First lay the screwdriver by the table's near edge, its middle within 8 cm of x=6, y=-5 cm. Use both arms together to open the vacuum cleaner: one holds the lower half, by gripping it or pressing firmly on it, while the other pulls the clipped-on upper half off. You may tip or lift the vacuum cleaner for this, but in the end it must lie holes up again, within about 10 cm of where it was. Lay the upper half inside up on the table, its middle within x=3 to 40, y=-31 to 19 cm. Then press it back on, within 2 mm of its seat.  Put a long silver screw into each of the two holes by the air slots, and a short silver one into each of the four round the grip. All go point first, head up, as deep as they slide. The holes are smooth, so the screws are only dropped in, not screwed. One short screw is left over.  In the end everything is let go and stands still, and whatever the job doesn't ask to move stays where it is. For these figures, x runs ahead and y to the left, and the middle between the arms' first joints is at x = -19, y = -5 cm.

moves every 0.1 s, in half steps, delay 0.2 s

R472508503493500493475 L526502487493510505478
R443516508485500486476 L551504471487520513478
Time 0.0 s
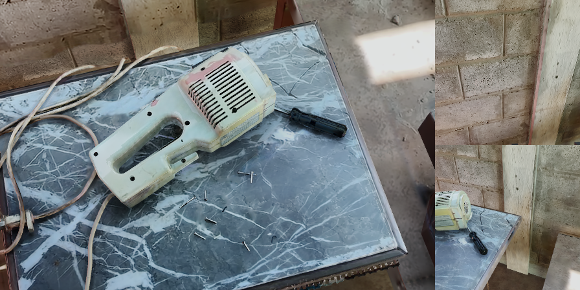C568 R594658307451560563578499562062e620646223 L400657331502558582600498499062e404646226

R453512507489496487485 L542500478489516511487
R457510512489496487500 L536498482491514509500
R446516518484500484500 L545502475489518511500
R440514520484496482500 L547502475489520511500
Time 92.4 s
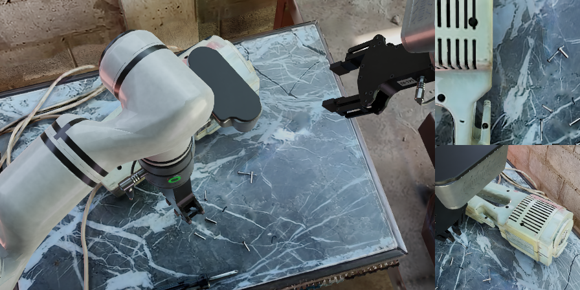C568 R532665333441579515525500597045e603632285 L485695306499600500561501421013e447620270

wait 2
L500512500
L500522500
L500526498
L500520500
L500518500
L498516500
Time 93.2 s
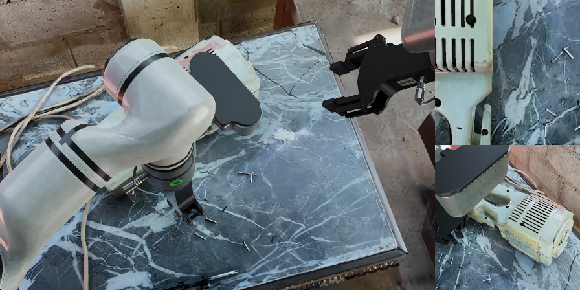C568 R532665333441579515525500597045e603632285 L485699306499600501561501421013e447622270

L500514498
L500512500
L502514502
L502512502
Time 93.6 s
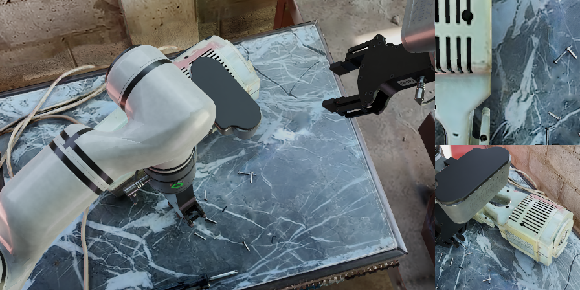C568 R532665333441579515525500597045e603632285 L485701306500600500561501421012e447623270

L502512502
L500508502500498500489
L500508502500498500489
L496502502
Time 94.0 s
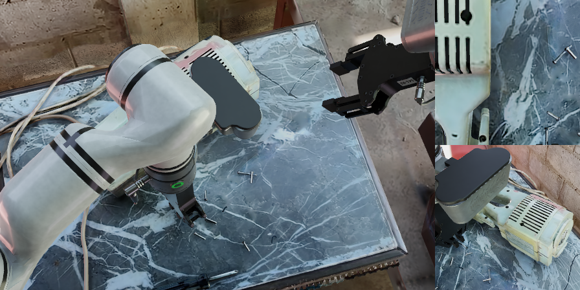C568 R532665333441579515525500597045e603632285 L486701306500600500561500421004e448623270

L496500500
L496502500
L496502500
L496502500
L496502500
L496502500
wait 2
L496494498
L494488497
L491488493
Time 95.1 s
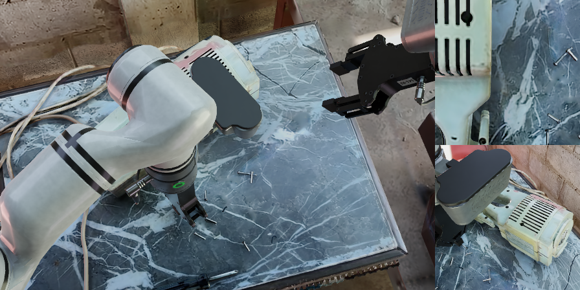C568 R532665333441579515525500597045e603632285 L485701306500600500562500421001e447623270

L487492489
L491502491
L498508498
L504506500
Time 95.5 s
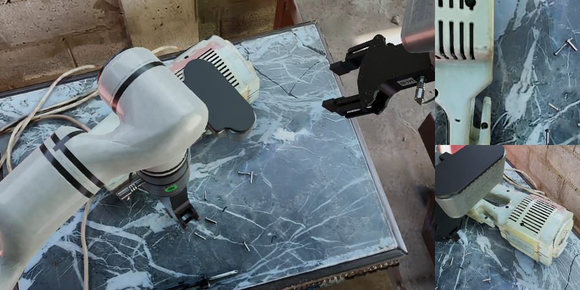C568 R532665333441579515525500597045e603632285 L483700304499600500562501421001e445623269

L504502498
L502494498498500498516
L500490498500500498516
L508490505500500500512
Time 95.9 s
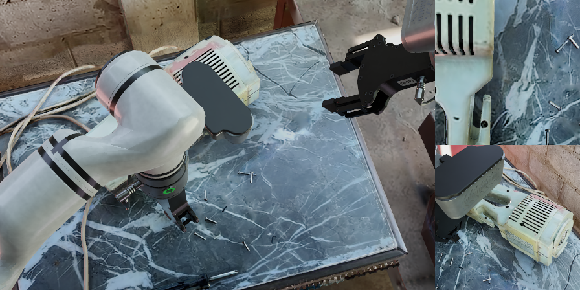C568 R532665333441579515525500597045e603632285 L483701304500600500562500421004e445623269

L517494512
L525496515
L525498513
L517498508
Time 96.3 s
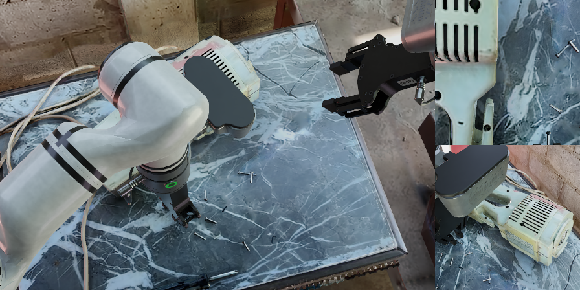C568 R532665333441579515525500597045e603632285 L484700306499600499562500422016e447622270

L515496508
L515496510
L519496510
L515498506
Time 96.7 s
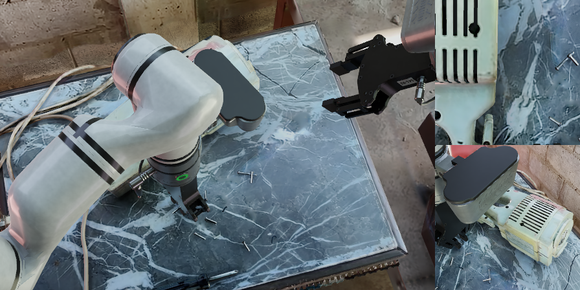C568 R532665333441579515525500597045e603632285 L487700308499600499562500422016e451621270

L510500503500502498494
L506502501500502498494
L506504501
L506506503
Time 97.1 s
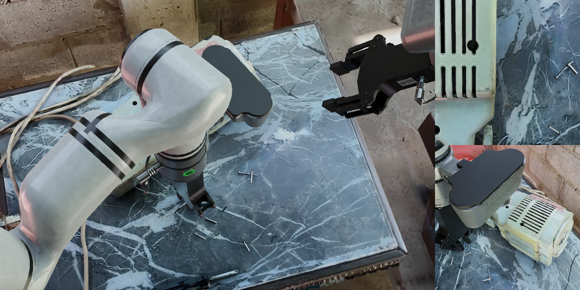C568 R532665333441579515525500597045e603632285 L488700309500600500562500421011e453621271

L506504501
L504502500
L504500500500500500490
L504500498500500500490
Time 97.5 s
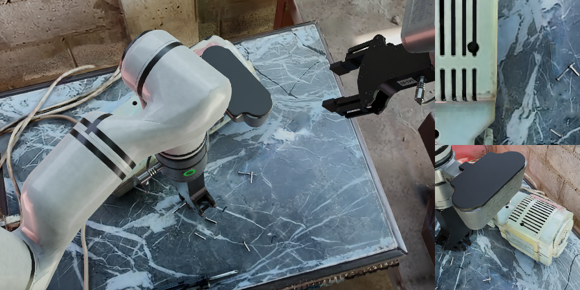C568 R532665333441579515525500597045e603632285 L488701309500600500562500421010e453621271

L506498499
L504498500
hold
hold
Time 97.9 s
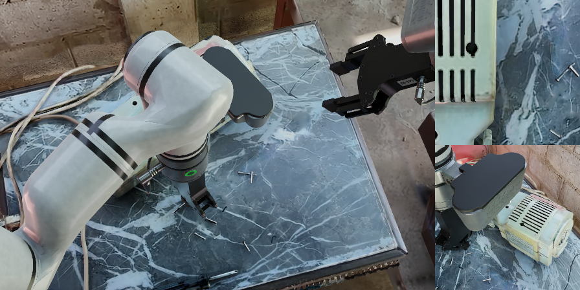C568 R532665333441579515525500597045e603632285 L488701309500600500562500421003e453621270

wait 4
L502472502507498491498
L501444506514498483498
L492438523520498478498
L490446537523496474498
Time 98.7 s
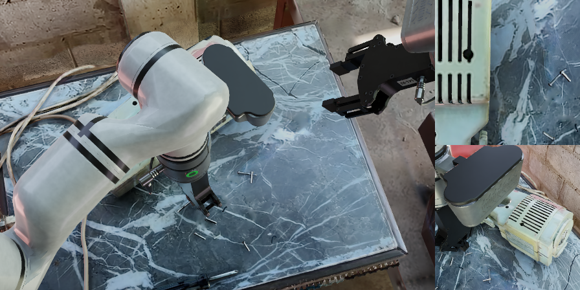C568 R532665333441579515525500597045e603632285 L491695309506600504562499422003e448621270

L490454541523496470498
L490460541523498470498
L488464539525498470498
L490466537525498470498
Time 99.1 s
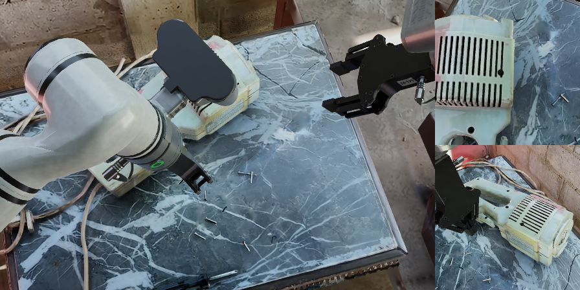C568 R532665333441579515525500597045e603632285 L491685317527594521563500422003e432623265

L490470535523498472498
L490472535523498472498
L492474533525500472498
L492478533523500472498
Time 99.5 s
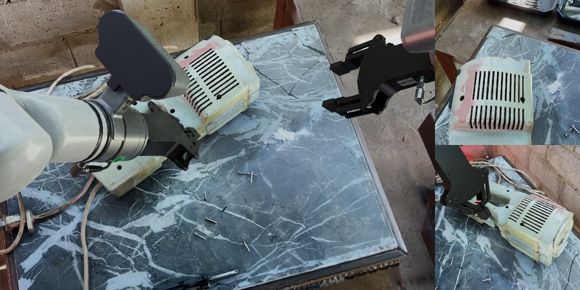C568 R532665333441579515525500597045e603632285 L491677325546581537562501422003e421631257

L494480534523500470498
L494480536523498470498
L494484538523498470498
L496484540523500470498
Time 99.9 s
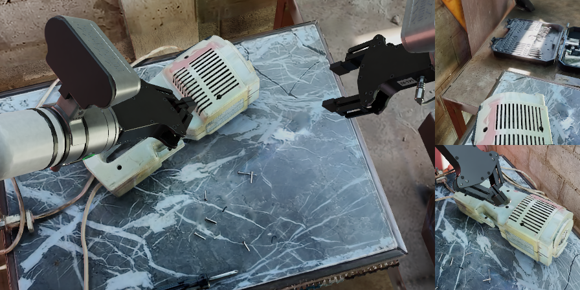C568 R532665333441579515525500597045e603632285 L490671333561561550562503421003e416642249

L497488544521498470498
L499490548519498468498
L499500526508498481498
L500502524506498483498
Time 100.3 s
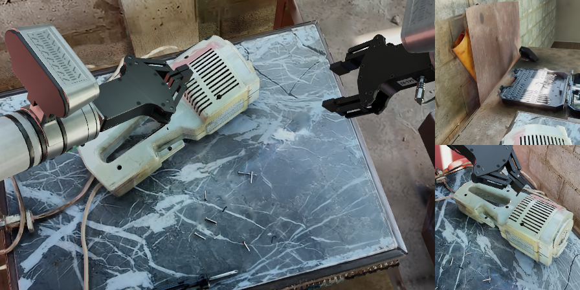C568 R532665333441579515525500597045e603632285 L490666342572537559561506421003e419652244

L501494530514500483498
L499500532508498483498
L504498523505500486498
L503504514505500488498
